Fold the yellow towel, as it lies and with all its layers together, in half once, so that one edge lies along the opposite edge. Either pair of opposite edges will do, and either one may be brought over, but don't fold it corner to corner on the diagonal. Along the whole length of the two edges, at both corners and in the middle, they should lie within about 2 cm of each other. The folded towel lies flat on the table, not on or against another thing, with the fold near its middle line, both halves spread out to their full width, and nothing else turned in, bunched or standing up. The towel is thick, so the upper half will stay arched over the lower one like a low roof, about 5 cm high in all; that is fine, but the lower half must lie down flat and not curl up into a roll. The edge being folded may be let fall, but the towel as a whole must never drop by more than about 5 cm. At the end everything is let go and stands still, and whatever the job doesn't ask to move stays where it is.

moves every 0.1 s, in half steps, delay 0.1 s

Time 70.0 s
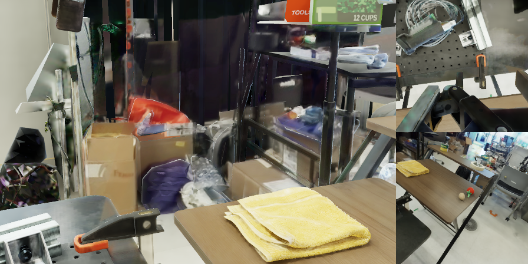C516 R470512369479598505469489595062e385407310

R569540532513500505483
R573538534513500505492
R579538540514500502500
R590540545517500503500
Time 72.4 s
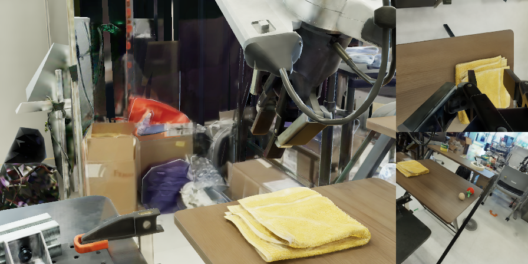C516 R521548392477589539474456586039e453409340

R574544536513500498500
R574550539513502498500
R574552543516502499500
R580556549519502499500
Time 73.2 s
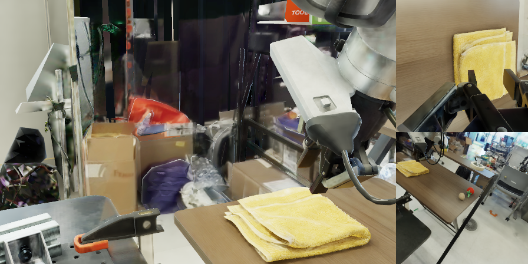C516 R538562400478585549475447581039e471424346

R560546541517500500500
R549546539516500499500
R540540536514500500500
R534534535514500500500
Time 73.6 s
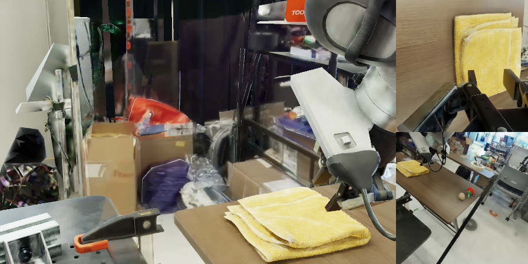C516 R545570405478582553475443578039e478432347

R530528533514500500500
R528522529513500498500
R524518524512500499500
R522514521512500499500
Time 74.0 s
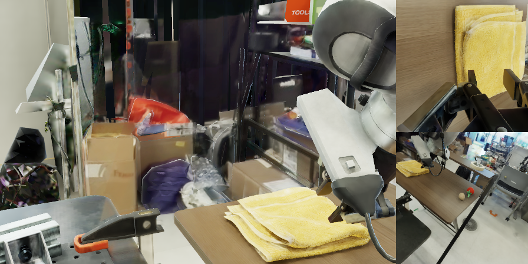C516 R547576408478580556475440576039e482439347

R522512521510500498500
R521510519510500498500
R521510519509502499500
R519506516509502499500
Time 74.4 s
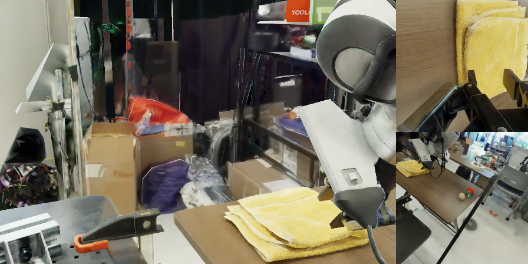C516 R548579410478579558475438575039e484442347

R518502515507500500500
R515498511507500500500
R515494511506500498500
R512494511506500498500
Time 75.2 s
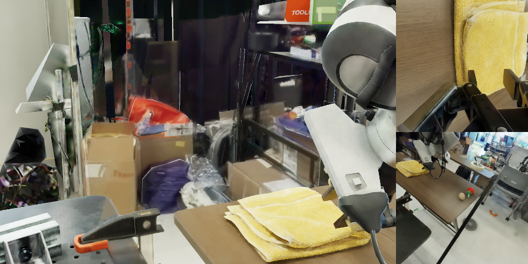C516 R550579411479577560475436573039e485443347

hold
hold
hold
hold
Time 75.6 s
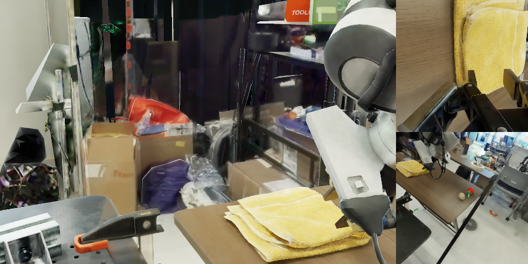C516 R551579412479576561475436572039e486444347

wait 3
R497502495
R493508493
R491508491
R490512490
R486516488
R486514488
R486516488
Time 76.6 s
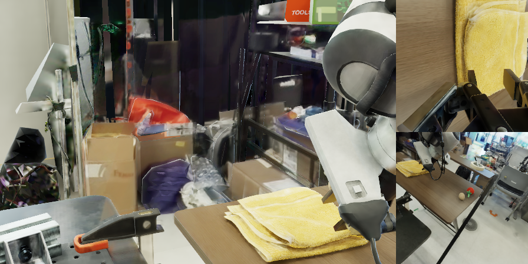C516 R550581411479576561475435572039e486445347

R485516486
R486514488
R486514488
R486516488
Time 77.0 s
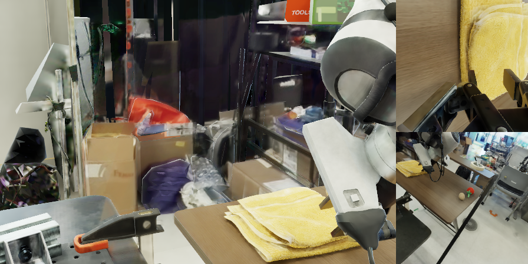C516 R549583410478576562475435572039e487446347

R488516489
R488518489
R489520491497504500500
R490518492
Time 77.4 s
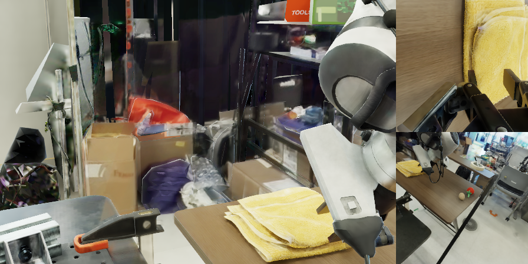C516 R548584410478575562475434571039e487446347

R491520494
R493522493
R495520493495502496500
R498518494495502496500
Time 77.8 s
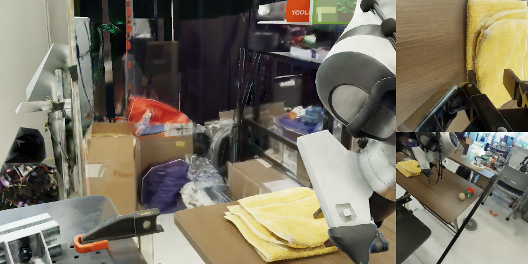C516 R547586410477575562477434571039e487447347

R498518494497502495500
R501518494497502495500
R501518494
R503518493
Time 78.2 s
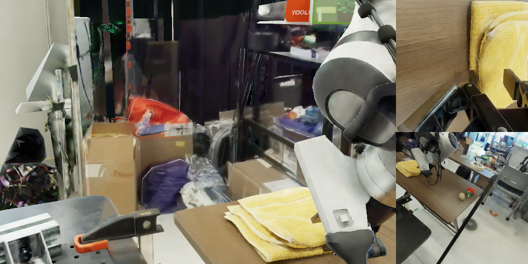C516 R546588410477575562476434571039e488448347

R504518495
R505518497
R505518497
R508518497
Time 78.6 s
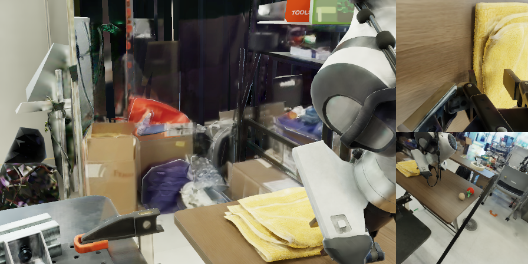C516 R546589410477575562476434571039e488449347

R508518497
R509518496
R509518496
R510518498
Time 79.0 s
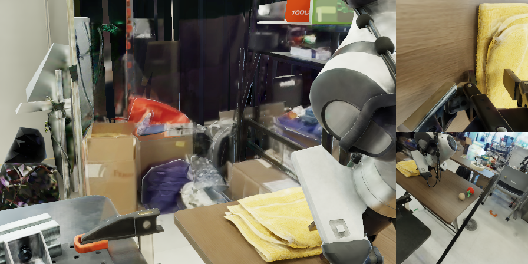C516 R545591409477575562476434571039e489450347

R509518499
R509520499
R508524497
R508524497
R508524497
R508524497
R500500500500500500500
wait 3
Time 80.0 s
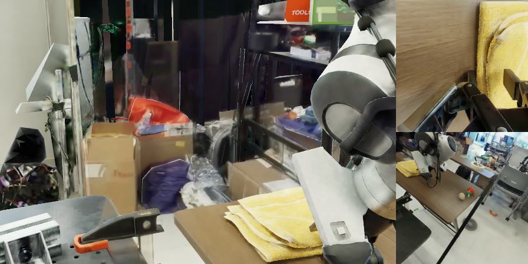C516 R546591410477575562476434571039e489450346

hold
R500504500499500498487
R498508501497500500487
R498512504496500498476
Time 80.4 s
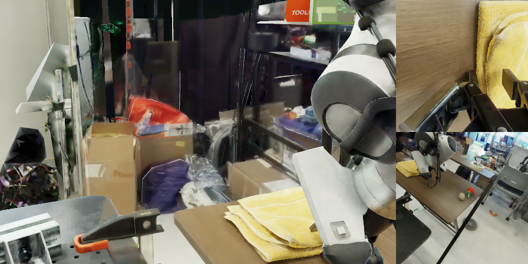C516 R546591410477575563477433571032e489451346

R498516504495500496486
R499518506495502496474
R501520504494502495483
R502518503494502495487
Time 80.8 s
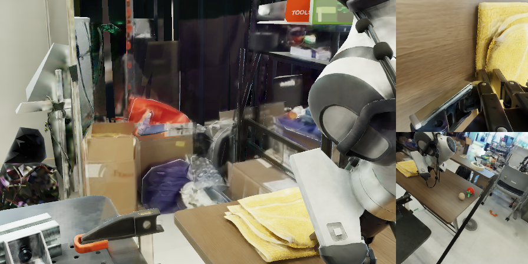C516 R545592411477575563477433571011e489451346

R503516500494502495491
R504512499494502495491
R504512499495502496491
R503498500494500495491
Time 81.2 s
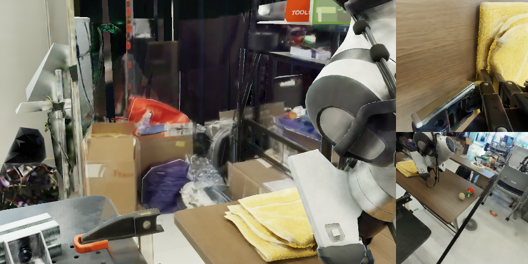C516 R545592411478575562476434571009e489451347

R503482500494500495491
R499462506492500496491
R497444510489502495491
R490428517481502494491
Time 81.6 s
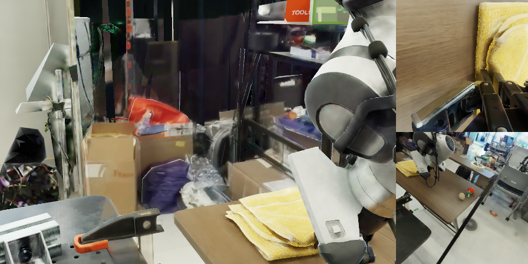C516 R546591412479575562475434571009e488450348

R483418521470502492491
R476434512472502495491
R476452500478500496491
R477474484484502499491
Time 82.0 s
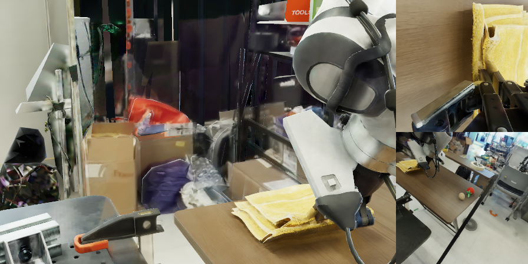C516 R547583417481580558473439575009e484444351

R484490470488502501491
R488496465490502502491
R489494471490502502491
R489490481491500501491
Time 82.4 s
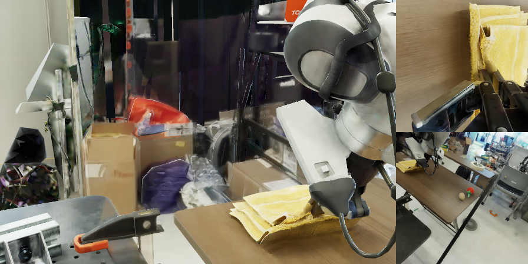C516 R545581417482582554473443577009e482441353

R491488494
R493490500
R497496502
hold
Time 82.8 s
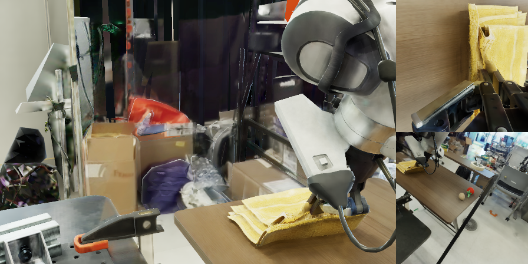C516 R544580415482583552474445579009e481439352

R502506499
R503506500
R503504500
R504504502
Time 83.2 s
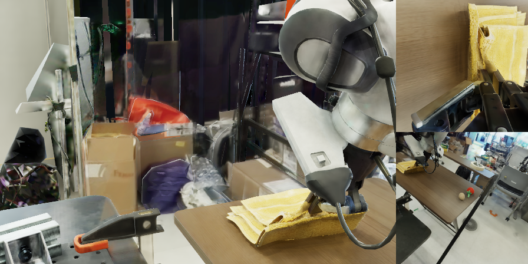C516 R543579415482584552473445579009e480439353

R504504502
R504504502
R504504502
R504504502
R504504502
R504504502
R504504502
R504502502
R504502502
R504500502
R504500502
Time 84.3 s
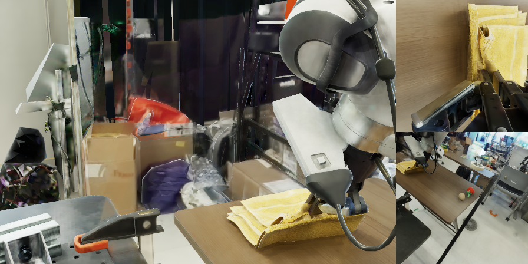C516 R544580415482584552473445579009e481439353

hold
hold
hold
hold
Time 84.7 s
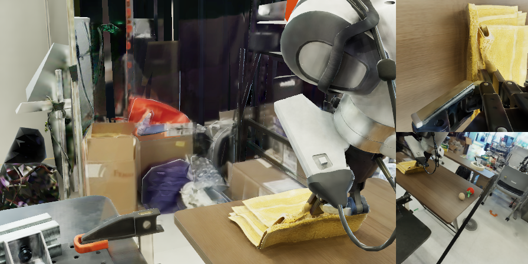C516 R544580415482584552473445579009e481439353

hold
R496488505493500497491
R494478512484500494491
R492462523470502489491
R486448532461502486491
R480440541454502483491
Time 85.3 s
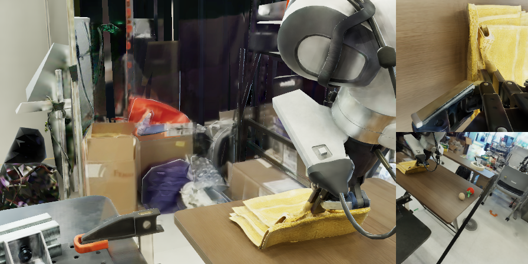C516 R545579416483588545471452583009e478438356

R474438543450504481491
R472448540450506481491
R472460537450506481491
R475474534450506481491
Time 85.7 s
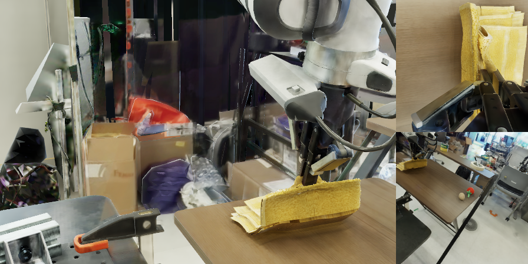C516 R542572425491597521467477591009e467435368

R478484535451506483491
R482496540450506484491
R484508543450506484491
R489520547450506484491
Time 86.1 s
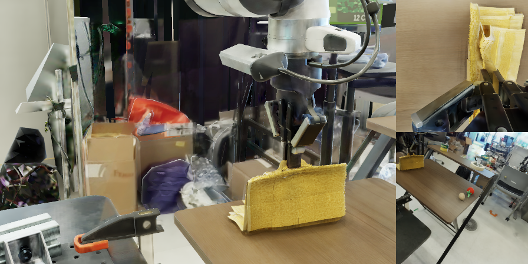C516 R538569432502600497466503594009e456436379

R490528549450506484491
R500526534462504488491
R503528529468504489491
R508526521473504492491
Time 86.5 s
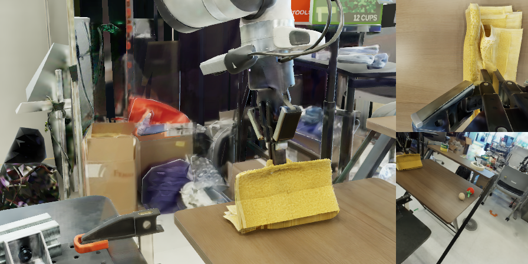C516 R534572440509597476467526591009e450445390

R507522517475506493491
R504518517478506493491
R502514513484504494491
R501512512486504498491
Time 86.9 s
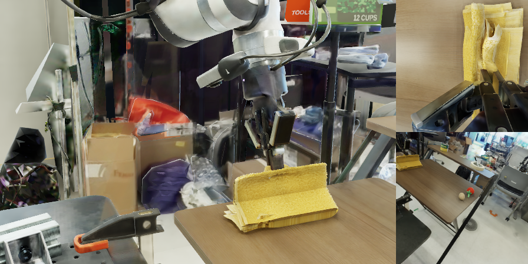C516 R534576443512593466469536588009e449454394

R499510508489504498491
R499510506489504498491
R498512504489504498491
R497514502488504496491
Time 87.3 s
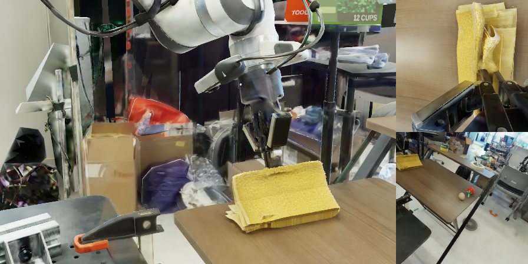C516 R534577445514592463469540586009e449459396

R497510500489504498491
R498506497492504499491
R499502496494504499491
R500496493496504501491
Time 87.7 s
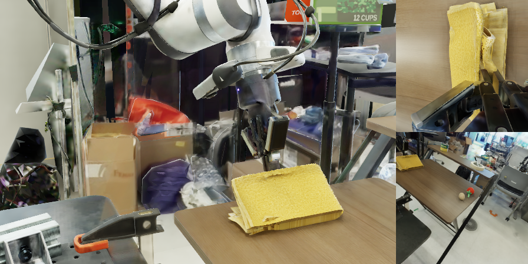C516 R534580447515590460469543585009e450463397

R499494491496506501491
R497494492496506501491
R497496495
R496500498
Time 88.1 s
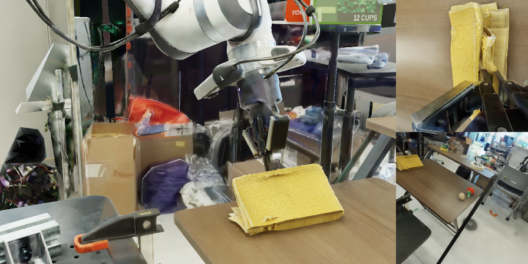C516 R534579446515590458471544585009e450464397

hold
hold
hold
hold
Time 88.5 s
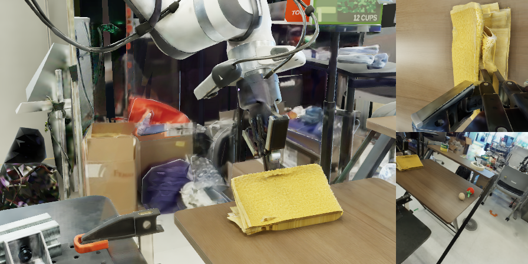C516 R534579446514589458472545585009e450464397

hold
R498498501501500502521
R498498501501500502521
R498496501501500502520
R498494501501500502511
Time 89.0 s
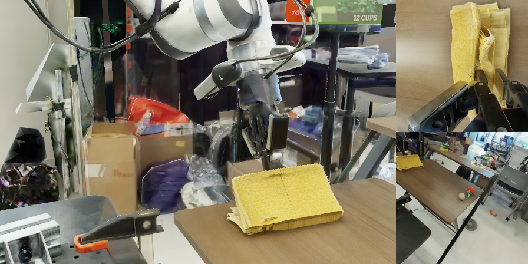C516 R534579446514589458472545585022e450464397

R495480506505500504500
R492464513511500505500
R483430517520500508500
R473400517528500512500
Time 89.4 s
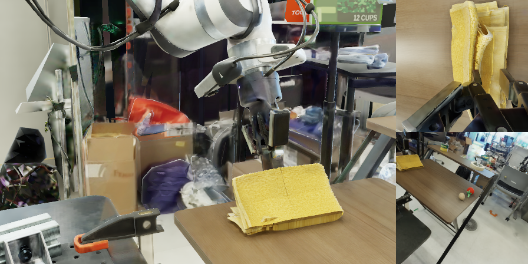C516 R534577447515590459472544585029e450462397

R462378509536498516500
R452368502540496518500
R449404494533496516500
R451444490524496513500
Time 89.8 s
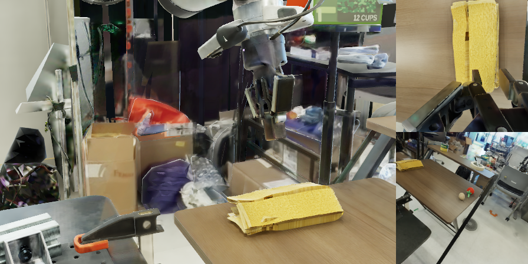C516 R535561450512595470472532590029e448450393

R457484491515496511500
R467506494510494508500
R474514498509494506500
R481510501511494505500
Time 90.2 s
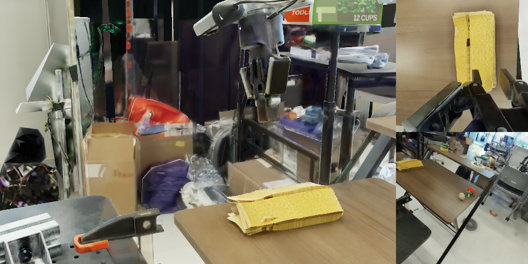C516 R531556449508596474471527592029e447442389

R484504499508496504500
R488498494505498504500
R491496491
R495498493
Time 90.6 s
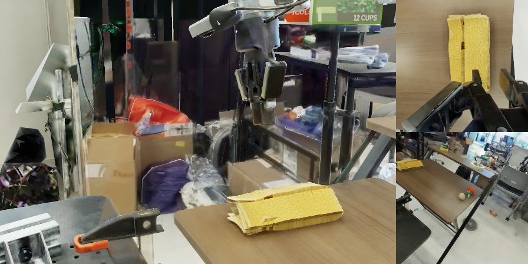C516 R529557449508597478469523592029e447440389

hold
R502504499
R504506502
R505504504
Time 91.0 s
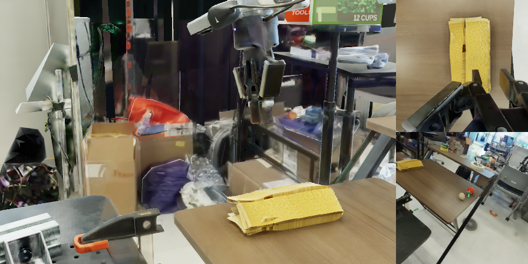C516 R528556448507597478469523592029e446438388

R505504504
R505504504
R505502504
R505502504
R505502504
R505502504
R505502504
R505502504
R505502504
R504502502
hold
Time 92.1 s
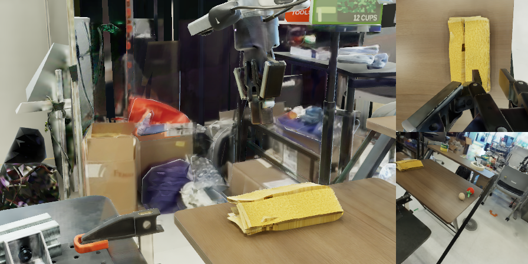C516 R529556449507597479469523592029e447439388

hold
hold
hold
hold
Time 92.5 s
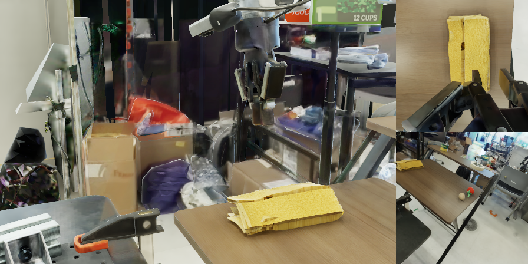C516 R529557449507597478469523592029e447439388

hold
hold
hold
hold
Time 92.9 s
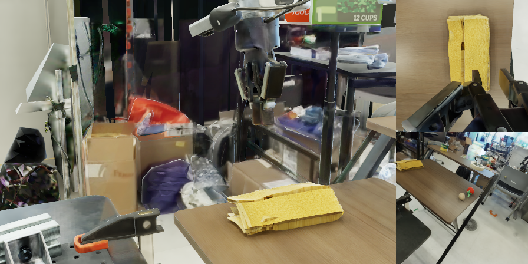C516 R529557449507597479469523592029e447439388

hold
hold
hold
hold
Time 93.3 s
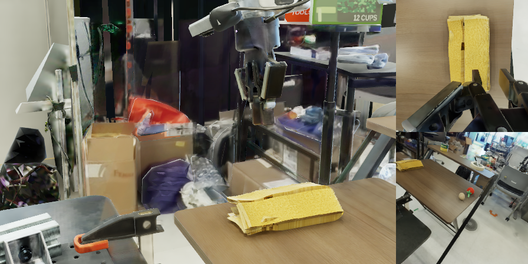C516 R529557449507597479469523592029e447439388

hold
hold
hold
hold
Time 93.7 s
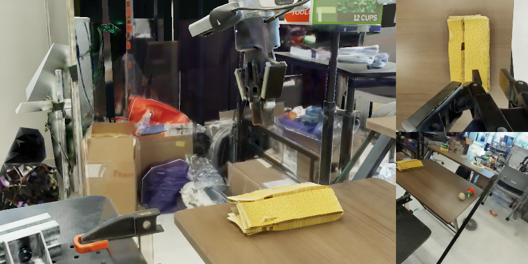C516 R529557449507597478469523592029e447439388

done
